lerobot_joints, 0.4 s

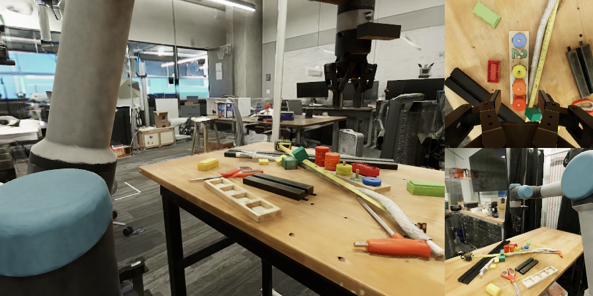R joints -194 -75 80 -95 -90 96, 613 -19 193, 0 0 -100, -94 35 0, 51. Camera -15 -306 218, 62 76 -21, 77 -64 -2
{"j1.pos": -194.4, "j2.pos": -75.3, "j3.pos": 80.0, "j4.pos": -94.7, "j5.pos": -89.9, "j6.pos": 95.8, "grip.pos": 60}

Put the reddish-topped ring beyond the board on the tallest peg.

{"done": true}
